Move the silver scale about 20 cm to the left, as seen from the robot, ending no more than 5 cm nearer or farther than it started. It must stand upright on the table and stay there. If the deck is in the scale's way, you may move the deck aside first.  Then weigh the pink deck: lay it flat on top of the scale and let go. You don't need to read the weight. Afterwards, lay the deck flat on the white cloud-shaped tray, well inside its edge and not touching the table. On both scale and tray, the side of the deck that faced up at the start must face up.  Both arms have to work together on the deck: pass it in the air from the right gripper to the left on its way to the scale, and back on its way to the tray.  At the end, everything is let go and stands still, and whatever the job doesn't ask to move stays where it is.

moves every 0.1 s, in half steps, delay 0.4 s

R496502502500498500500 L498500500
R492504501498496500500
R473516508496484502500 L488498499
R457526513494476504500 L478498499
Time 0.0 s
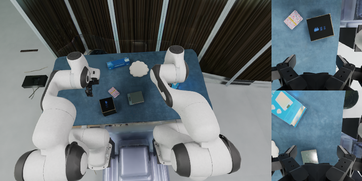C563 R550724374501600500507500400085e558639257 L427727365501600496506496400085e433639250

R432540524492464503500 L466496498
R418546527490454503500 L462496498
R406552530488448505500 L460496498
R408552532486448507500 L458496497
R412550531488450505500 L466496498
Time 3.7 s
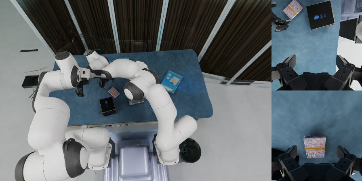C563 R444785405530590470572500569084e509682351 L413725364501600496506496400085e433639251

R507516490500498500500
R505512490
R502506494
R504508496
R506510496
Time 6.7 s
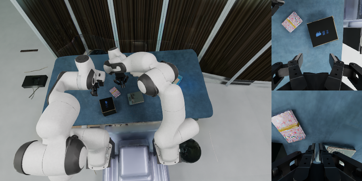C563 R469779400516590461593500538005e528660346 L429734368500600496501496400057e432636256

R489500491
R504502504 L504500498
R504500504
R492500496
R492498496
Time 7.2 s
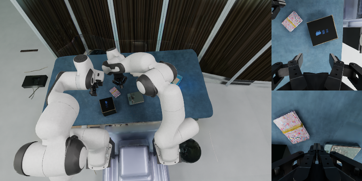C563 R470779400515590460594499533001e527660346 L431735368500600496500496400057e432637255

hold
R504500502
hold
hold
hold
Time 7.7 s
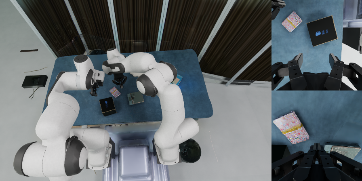C563 R470779400515590459595499533001e527660347 L431735368500600496500496400057e432637255

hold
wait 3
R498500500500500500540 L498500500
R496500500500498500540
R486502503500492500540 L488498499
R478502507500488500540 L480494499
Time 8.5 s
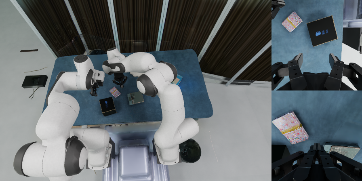C563 R471779400515590459595499533001e527660347 L431735368500600496500496400057e432637255

R463504510500482500540 L468490498
R457502511500478502540 L464488496
R449502513500474500540 L468490498
R449504515500472500537 L474492498
R449504515500474500529 L486496499
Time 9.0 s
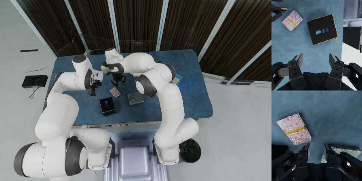C563 R466780401517590461592500540039e525664348 L428734367500600496500496400057e432637255

R453504515500476500520 L492496500
R467500512500482500511 L496498498
R473500508500486500500
R490500505500492500500
R496498506
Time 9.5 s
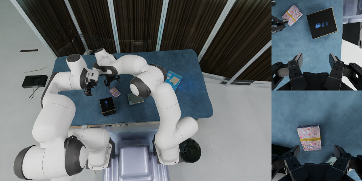C563 R454782404523591465581502559078e518672350 L423733367500600496500496400057e432637254

hold
hold
hold
hold
hold
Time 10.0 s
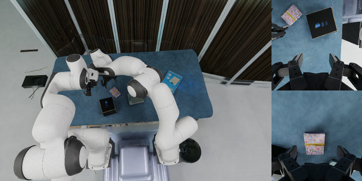C563 R449782405526591467576502565085e514677351 L423732367500600496500496400057e432637254

hold
hold
hold
R499516492500498498489
R497530486500496498489
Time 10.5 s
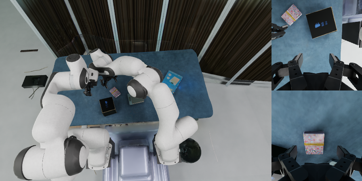C563 R449782405526591467576502565085e514677351 L423732367500600496500496400057e432637254

R499542482500498498492
R501538488
R506528492502500498500
R504522492
R500516492
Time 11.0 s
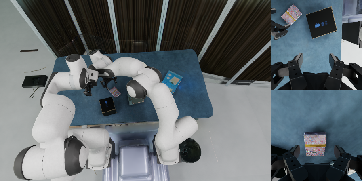C563 R448786403528590467574501567074e513678351 L423732367500600496500496400057e432637254

R502514496
R504512498
R504514496
R504514496
R504514496
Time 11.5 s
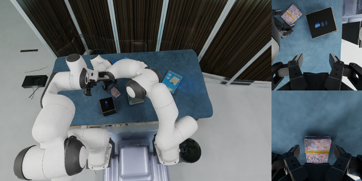C563 R449792401529590468574500567074e512679351 L423732367500600496500496400057e432637254

R504510498
R502504500502500500460
R500500502502500500460
R500500500500500500460
R500500500500500500460
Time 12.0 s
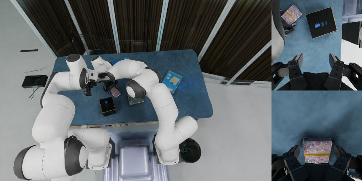C563 R450795400529590468574500567074e512680352 L423732367500600496500496400057e432637254

R504502500500502500460
R504502502500502500460
R504502500500500500460
hold
hold
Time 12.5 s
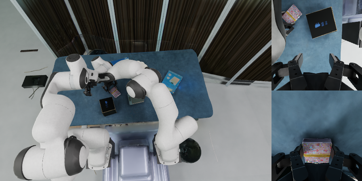C563 R450795400529590468574500567055e512680352 L423732367500600496500496400057e432637254

hold
R500498500
R500496500
R500480500
R500464500
R502444498
R502436496500504500490
R522446493498516502490
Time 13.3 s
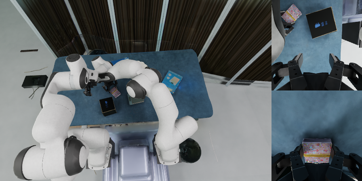C563 R450795400528590468574500567055e513679351 L423732367500600496500496400057e432637254

R540456495498526502490
R574474497498540502490 L508504502
R588486499500550502490 L516508503
R600494496500556502490 L542522509500502500500
R602494496502558502490 L561532512502504500500
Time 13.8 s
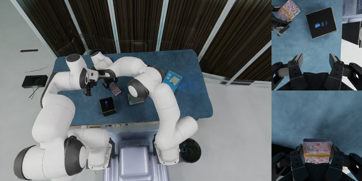C563 R455782400526590466581499559055e519670349 L423732367500600496500496400057e432637254

R599492494502558502490 L583544515502506500500
R599492494500558502490 L589546518502506500500
R596494496500556502490 L593548520502506500500
R594494500502556502490 L593548520502506500500
R592492498502558502490 L593548518502506498500
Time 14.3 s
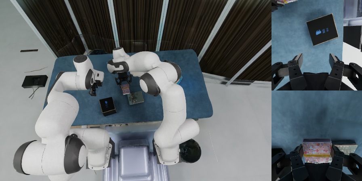C563 R480780401508590458599499516055e533657345 L432737368500600496497496400057e431636258

R594492498502558502490 L593546518502506498500
R598494500502558502490 L593546520502506498500
R598494502502558502490 L593548520502506500500
R598494500500556502490 L593548520502504500500
R598492502500556502490 L591548520502504500500
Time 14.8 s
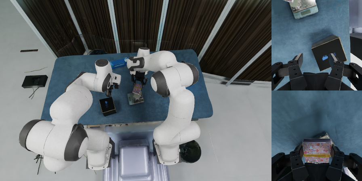C563 R510779401483591462590499457055e547646337 L459751373500600497490497401057e434633273

R598494504502558502490 L591546520502506500500
R598494504502558502490 L591546520500506500500
R594494502502556500490 L593546520500506500500
R590492506502554500490 L593546522502506500500
R572492506502544500490 L593546520502506500500
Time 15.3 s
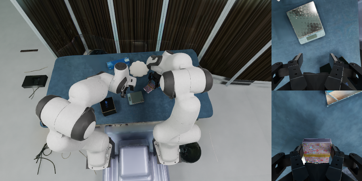C563 R539779402465591477554499416055e556641329 L483763377500600498484498401057e440633293

R558494504502536502490 L593546518502506500500
R530496506500520502490 L591544520502506500500
R512496505502508500490 L589542522502506498500
R498494504 L571534516
R496496504 L553528515502502500500
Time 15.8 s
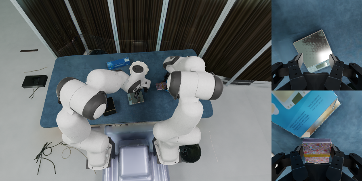C563 R561778402459591494514499401055e562639324 L505775381500600499478498402057e447638312

R494496502 L527512510
R494496504 L516504505
R496496504
R496496504
R496496504
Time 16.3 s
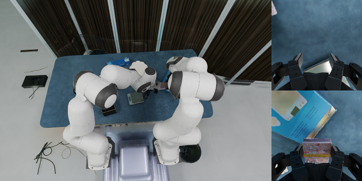C563 R564778402459591497507500400055e563638324 L524784385500600500474500403057e456647325

R498498502
hold
hold
hold
L502512500
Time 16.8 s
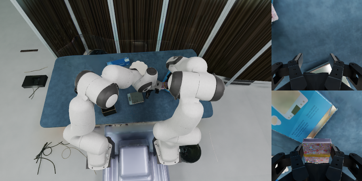C563 R564778403458591497507500400055e563638323 L525785385500600500474500403057e457648327

L500526500
L500546500
L500554502
L498538502
L496522502
L484506499
L474504492
L465500484
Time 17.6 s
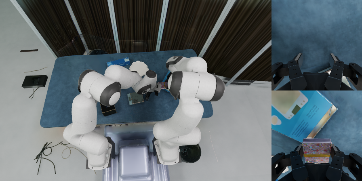C563 R564778403458591497507500400055e563638323 L525793385500600500474499403057e459651330

L461498482
L455498479
L453500479
L451500483
L453500483
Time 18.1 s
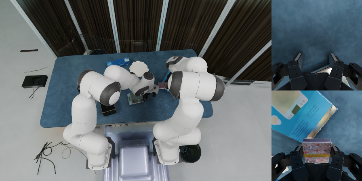C563 R564777403458591497507500400055e563638323 L520795383500600500474500403057e458651330

L453500489
L454498493
L470498498
L476498502
L480500503
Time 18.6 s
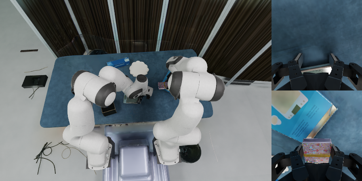C563 R564777403458591497507500400055e563638323 L508795379500600500474500403057e453647327

L474500504
L478500505
L486500503
L486498503
L484498503
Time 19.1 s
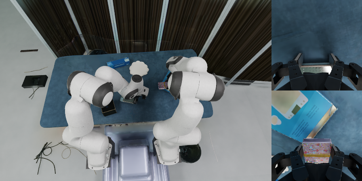C563 R564777403458591497507500400055e563638323 L501795379500600500474500403057e451645325

L482500503
L488500503
L494500500
hold
hold
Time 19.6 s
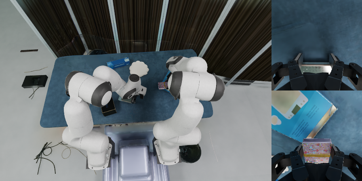C563 R564777403458591497507500400055e563638323 L497795380500600500474500403057e449645325

hold
L488500503
L478500507
L461500514500496500500
L455500515500492500500
L453500515500492500500
L453500513500490500500
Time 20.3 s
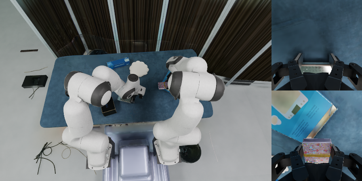C563 R564777403458591497507500400055e563638323 L494795381500600500474500403057e448644325

L453500513500490498500
L455498513500490498500
L473500508
L478500505500496502500
L478500505500494500500
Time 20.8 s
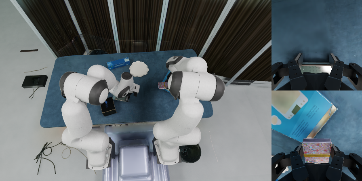C563 R564777403458591497507500400055e563638323 L483795384500600500482500402057e445644325

L476500504
L480500505500498500500
L486500501500496500500
L484500503
L482500503500496500500
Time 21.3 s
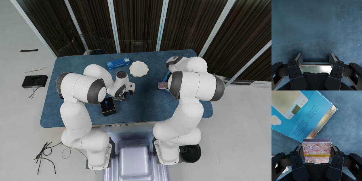C563 R564777403458591497507500400055e563638323 L475795386500600500488500401057e442643325

L490500503
L490500501
L488500503500498500500
L486500503
L492500501
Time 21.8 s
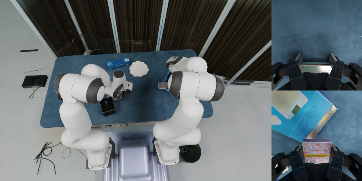C563 R564777403458591497507500400055e563638323 L471795387500600500491500400057e440643325

hold
hold
hold
L502498500
R498500500
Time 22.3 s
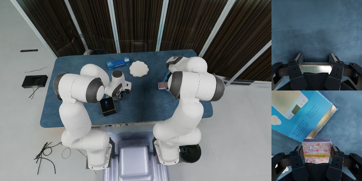C563 R564777403458591497507500400055e562638323 L469795388500600500492500400057e440643325

R486500501 L510490503
R474500502 L516484505
R441500506 L525464514500498500528
R421500507 L529450520498498498528
R397500508 L532432532499496486525
R393502509 L529424544498492476516
R391502511 L523422556498488462508
R393502511 L524424560497488454500
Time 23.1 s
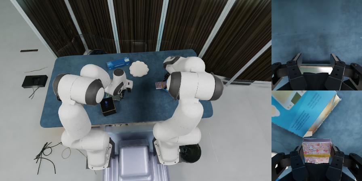C563 R553777404458591497507500400055e560638324 L474788390501600500493500400068e440641321

R393504511 L523438554499490456500
R393504513 L517452541498490464500
R395504513 L515474523499494480500
R397504512 L509488511501498490500
R417504511 L504498504
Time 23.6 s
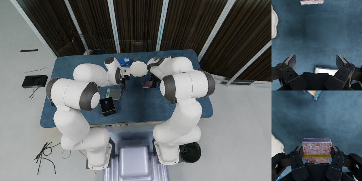C563 R524777406458591497508500400055e553639324 L480769404533594501503500400085e437638315

R435504508
R468502506
R484502505
R496502504
R498504502
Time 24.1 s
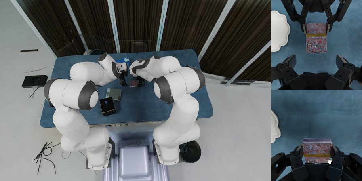C563 R501777408458591497507500400055e547640328 L482765407542591502506500400085e435638315

hold
hold
hold
hold
hold
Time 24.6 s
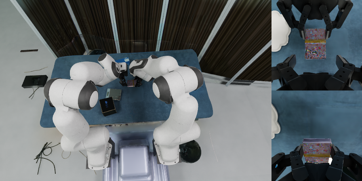C563 R498777409458591497507500400055e546641329 L482765407542591503506500400085e435638315

hold
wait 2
L506510500500500500489
L510522501500500500489
L514534505500500500493
L514532505
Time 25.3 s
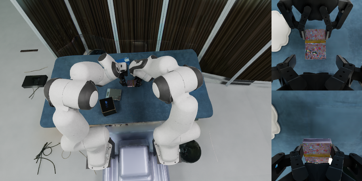C563 R498778409458591497507500400055e546641329 L482765407542591503506500400085e435638316

L512524505
L508518502
L506516502
L504510502
L506508502
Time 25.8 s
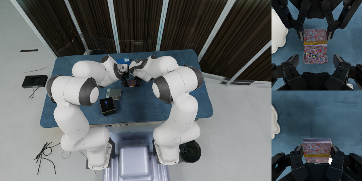C563 R498778409458591497507500400055e546641329 L485772408542591502506499400074e435640321

L506508502
L506514502500498500500
L506516502
L504510502
L502502500502500500460
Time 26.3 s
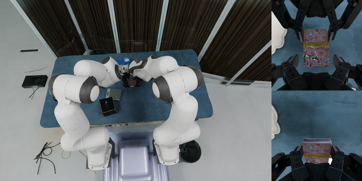C563 R498778409458591497507500400055e546641329 L486774408542591502506499400074e435642324

L500498500502500500460
L500500500502500500460
L500500498500500500460
L498500500500500500460
L500498500500500500460
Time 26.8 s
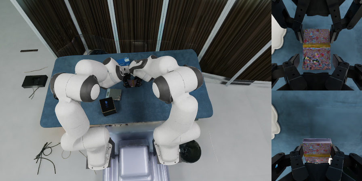C563 R498778409458591497507500400055e546641329 L487777409542591502507499400061e435643326

R500498498498500502530 L500498500500500500460
R500498498498500502530
R500498500500500502530
R502498504502502500523
R504492502500502500514 L500500500
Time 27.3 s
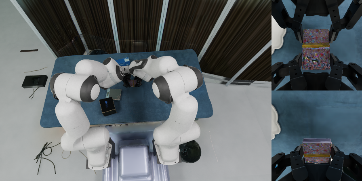C563 R498778409458591497507500400055e546641329 L487777408542591502507499400055e435643326

R506486498500500500505 L500500500
R514468499 L492502496500506500490
R524458499 L484502493500510500490
R526452500 L463506486500524500490
R526452502 L447508481500536500490
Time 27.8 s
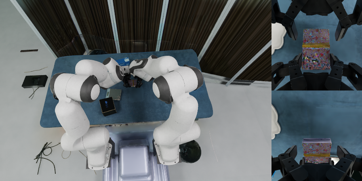C563 R498777409458591497506500400085e546641328 L487777408542591502507499400055e435643326

R518468499 L432510474498546500490
R512480499 L426510473500552500490
R506496498 L422510469498554500490
L420512469498556500490
L424514471498556502490
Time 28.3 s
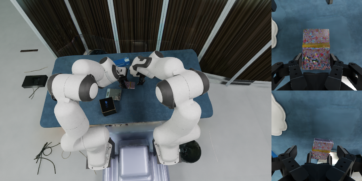C563 R503766409457590498507500400085e549637321 L479778405542590494485500401055e432643326

L427514475500552502490
L443510480500540500490
L455508483500530500490
L476504493500518500490
L490504495498508500490
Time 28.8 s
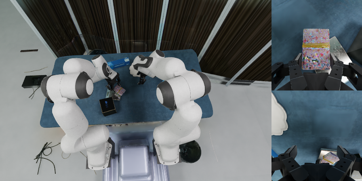C563 R504765409458591497507500400085e549637319 L459781397533591474438500422055e427643326

hold
hold
hold
hold
hold
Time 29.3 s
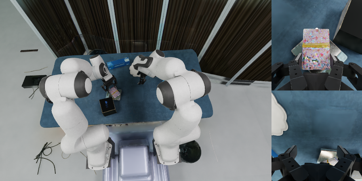C563 R504765409458591497507500400085e549637319 L451782394528590468424500435055e425644327

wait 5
L500506500
L500514500
L500520502
L500522502
L498516502
L498514502
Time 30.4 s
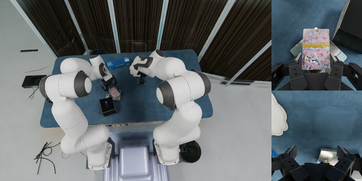C563 R504764409458591497507500400085e549637319 L451783394528590467424500435055e424644328

L498512502
L500514502
L498514502
L498510502
L500506502
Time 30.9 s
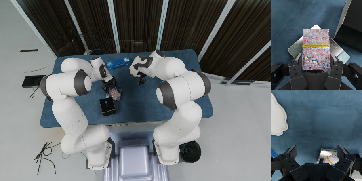C563 R504764409458591497507500400085e549637319 L451788394528590467424500435055e423646331

L500504502
L500504502
L500504502
L500504502
L500504500
L500504500
L500504500
L500504500502500500530
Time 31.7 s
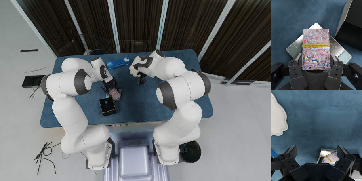C563 R504764409458591497507500400085e549637319 L451789394528590467424500435055e423647332

L500504500502500500530
L500504500502500500530
L500500498500500500522
L496488504500500500514
L494480506500500500506
L489462509
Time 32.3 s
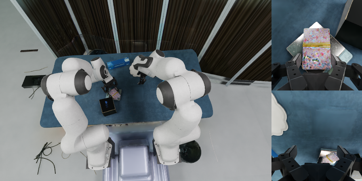C563 R504764409458591497507500400085e549637319 L451790394528590467424500435071e423647332

L487452515
L487458513
L492472507
L498492500
hold
